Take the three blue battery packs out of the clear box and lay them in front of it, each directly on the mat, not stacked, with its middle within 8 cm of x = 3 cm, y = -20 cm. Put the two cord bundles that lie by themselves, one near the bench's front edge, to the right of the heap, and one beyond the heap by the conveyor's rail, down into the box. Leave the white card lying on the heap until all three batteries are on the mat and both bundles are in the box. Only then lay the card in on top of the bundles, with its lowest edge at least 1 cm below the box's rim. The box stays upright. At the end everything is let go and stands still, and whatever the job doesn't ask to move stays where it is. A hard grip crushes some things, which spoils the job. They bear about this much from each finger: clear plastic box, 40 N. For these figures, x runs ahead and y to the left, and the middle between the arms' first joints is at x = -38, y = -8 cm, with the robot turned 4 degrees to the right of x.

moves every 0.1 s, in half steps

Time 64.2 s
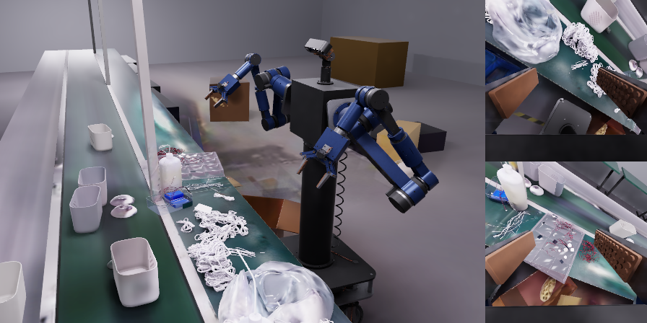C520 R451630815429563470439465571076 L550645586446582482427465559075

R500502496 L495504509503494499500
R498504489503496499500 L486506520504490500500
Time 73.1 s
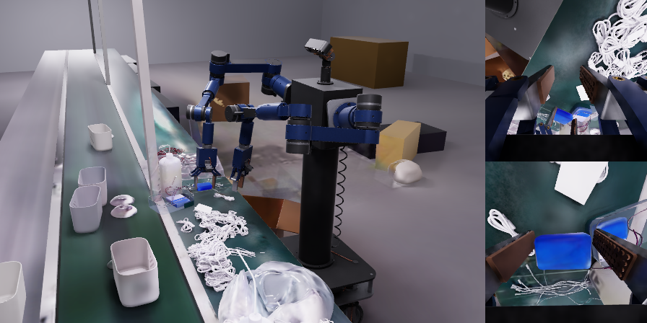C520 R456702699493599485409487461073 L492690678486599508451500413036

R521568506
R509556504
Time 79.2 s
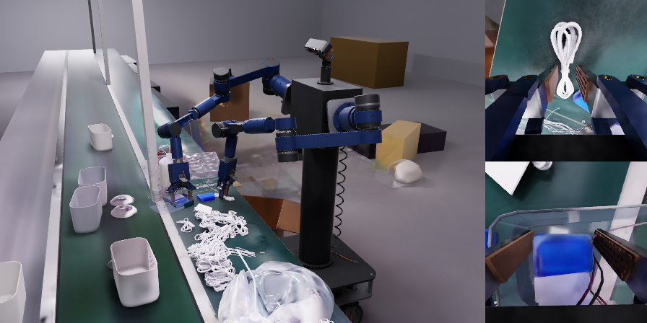C520 R432714685511594468420489441074 L474714710485598508450500413024

L499500502500500500489
L501500503500500500489
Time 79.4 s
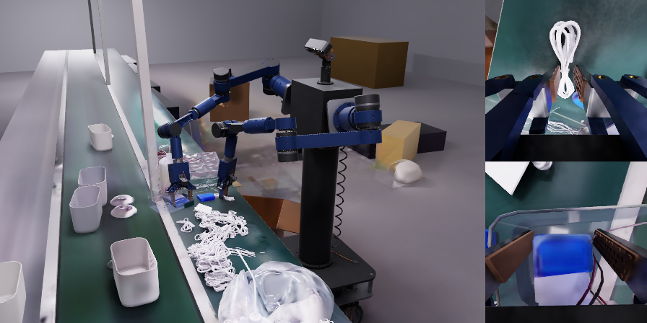C520 R432714685511594468420489441074 L474714710485598508450499413017

L499496502501500498490
L500496500500500500493
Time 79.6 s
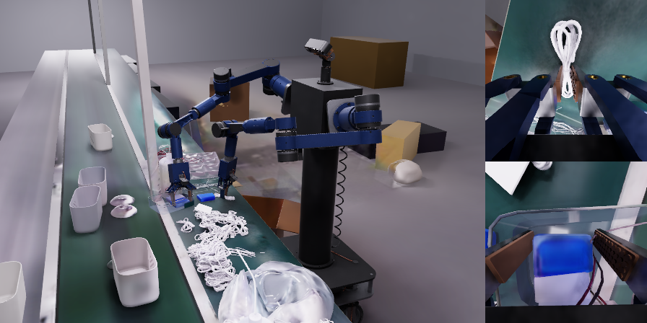C520 R432714685511594468420489441074 L475714710485599509450500414009

L500500500500500500495
L500498500500502500495
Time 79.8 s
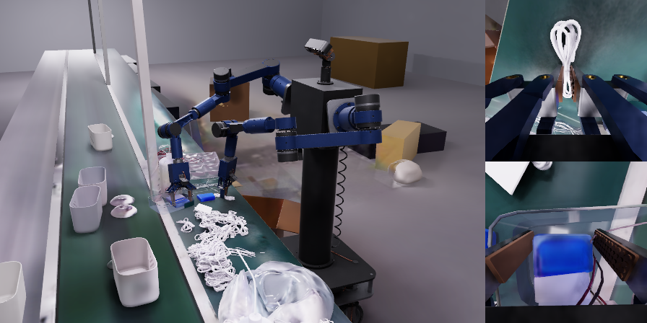C520 R432714685511594468420489441074 L475714710485599509450500414008

L500498500500500500495
L500500500500500500495
L500500500500500500505
hold
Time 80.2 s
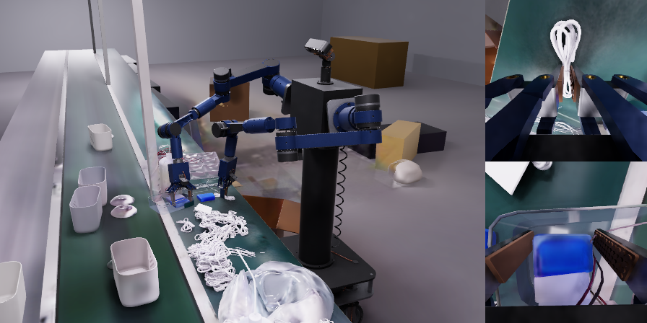C520 R432714685511594468420489441074 L475714710485599509450500414008

hold
hold
R497486497 L505482491
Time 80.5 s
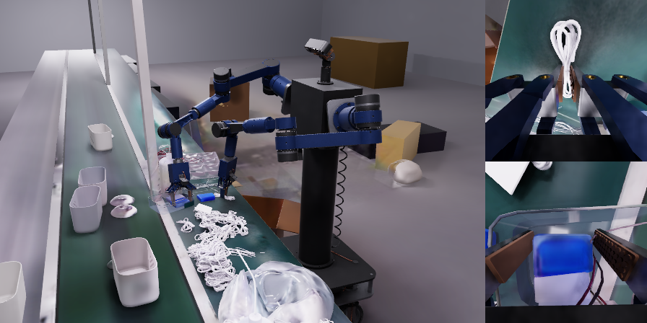C520 R432714686511594468420489441074 L475713710485599509450500414008

R493472495 L509462482
R493446495 L505448464
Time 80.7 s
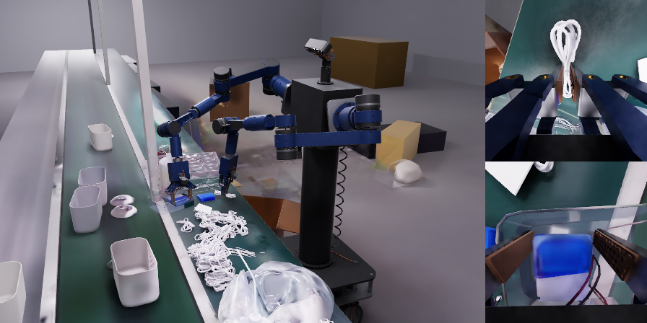C520 R432711686512594468420490441074 L476708708485599509449500414008

R495424496 L504440450501496503500
R509432505497502501500 L489446421506478507500
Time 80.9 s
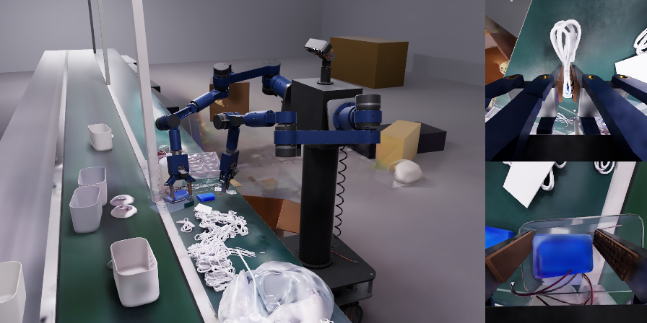C520 R433703685512594468420490441074 L477702702484598509453501412008

R526444516497506501500 L480456396509464510500
R551470534500506500500 L471462384508460512500
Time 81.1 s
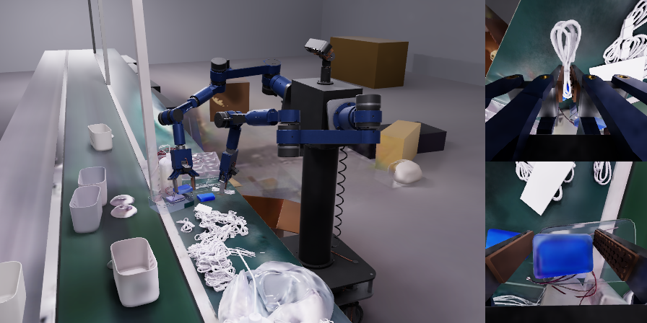C520 R437698688511594467418490443074 L474698690478597510467502406008

R560492544500510500500 L469462379508458512500
R585500553500512500500 L433468400512444513500
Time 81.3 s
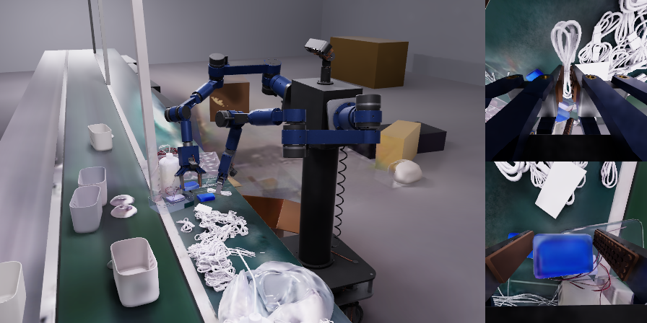C520 R445697692509594466416489447074 L470694678472596509485505401008

R589500564501514503500 L404476425517434517500
R603502567500512500500 L390490475514436518500
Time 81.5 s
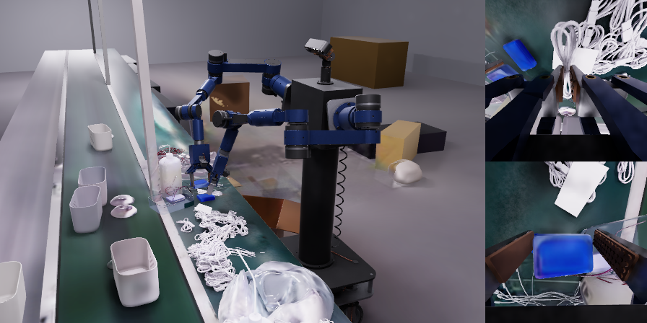C520 R455697699506594466413489452074 L458692672463593507510511401008

R607502568500514500500 L384502514513438518500
R600514564502514501500 L382504530513442516500
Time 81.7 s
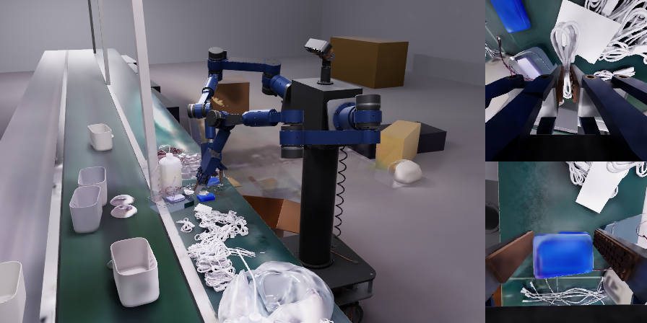C520 R466698706504594466410489458074 L445692674456590502533518407007

R592526556500510500500 L388508541513446516500
R562550539 L406508539508464512500
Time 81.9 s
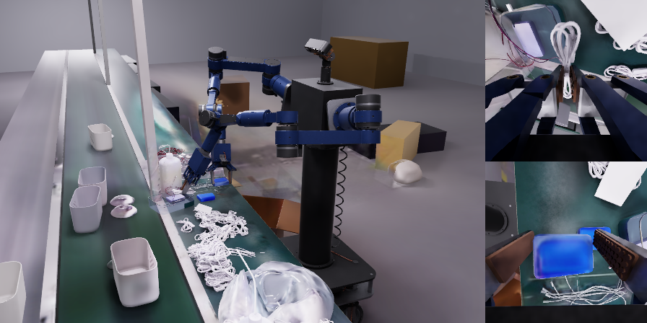C520 R474702711502594465408488462074 L433693677451587497548524416007

R536570522 L435512552503486503500
R523558513 L460532532502492501500
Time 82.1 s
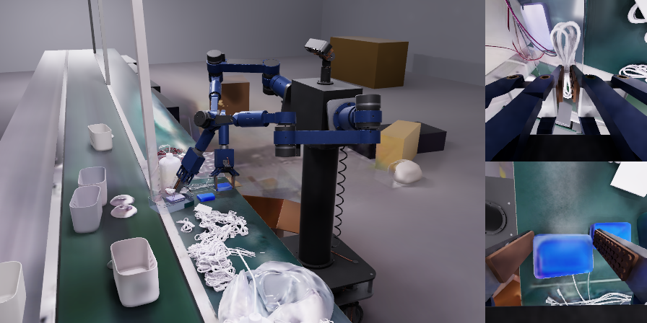C520 R477709713502594466408488462074 L427694682450587495551525418007

R512542507 L489556524
R505526504 L499564513
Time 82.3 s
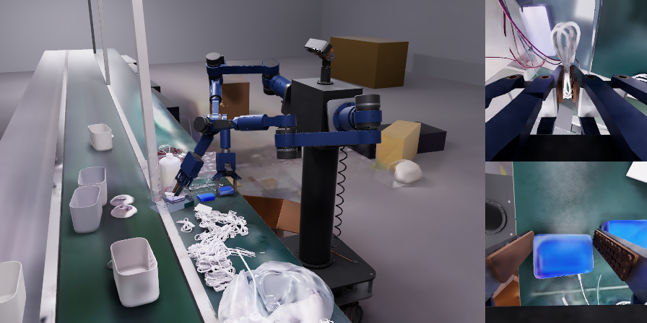C520 R478713714503594466409488461074 L425700684450587496552526419007

R502516501 L502562505
R500508500500500500514 L504546501
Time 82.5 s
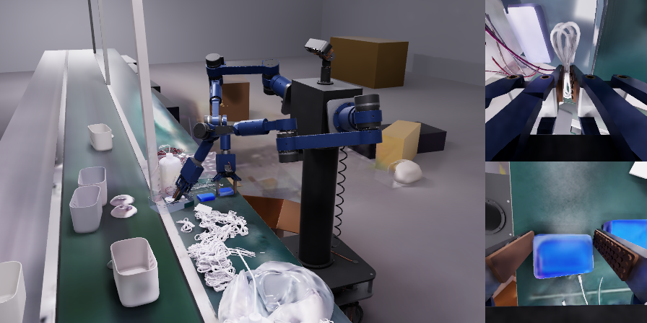C520 R478714714503594466408488461074 L425706684451587496552526419007

L504530501
R502504501507500488500 L502516501500500500514
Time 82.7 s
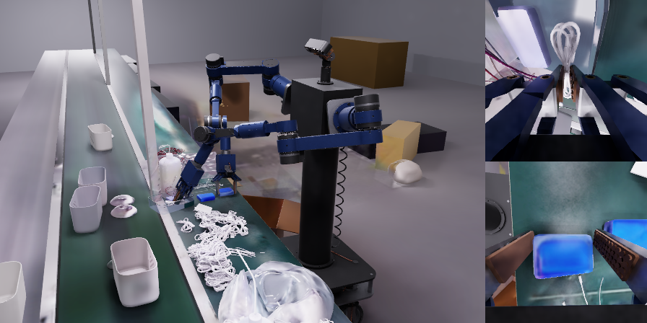C520 R478714714504594466408490461074 L425709684451587496552525418008

R502508501512500475500 L502504501500500500513
R499504497506502483500 L500500500500500500509
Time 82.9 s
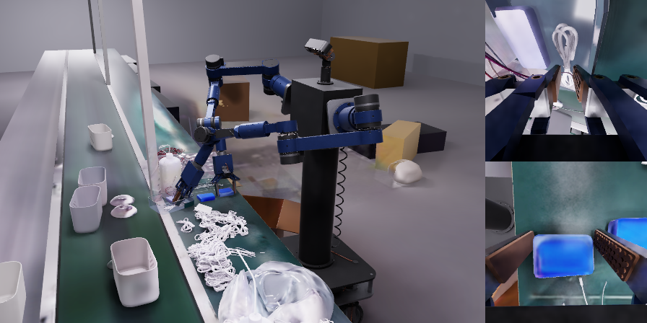C520 R478715714512595470408499461074 L425709684451587496552525418017

hold
hold
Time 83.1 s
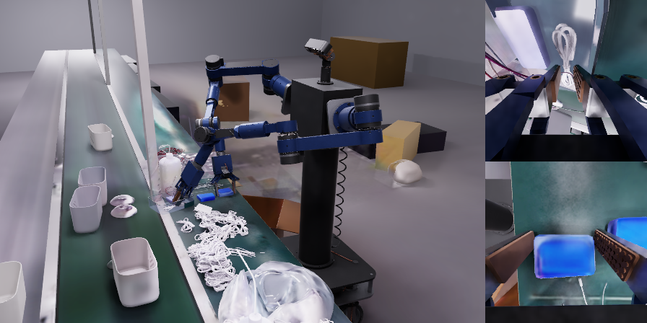C520 R478715713513595470408500461074 L425709684451587496552525418018

hold
hold
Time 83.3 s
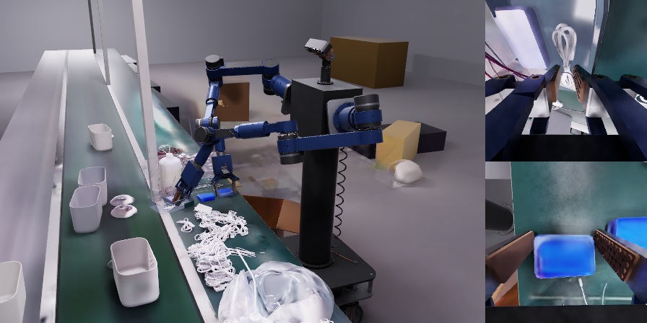C520 R478715713513595470408500461074 L425709684451587496552525418018

R500480500 L502482501
R498460499 L504464501
